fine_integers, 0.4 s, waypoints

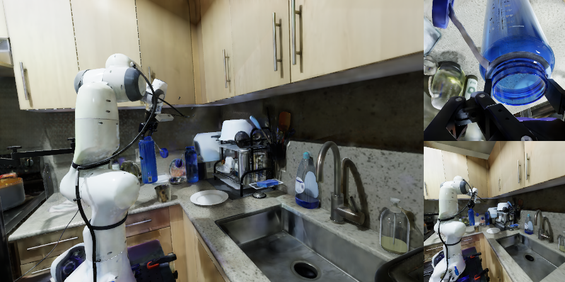R 237 594 538, -28 33 -90, -74 -67 -2, 60. Camera 36 -669 632, 45 89 -11, 89 -46 -6
23696,59424,53836,-26390,11667,5943,6042

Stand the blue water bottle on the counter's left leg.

21057,65628,52343,-28514,7894,6346,1982
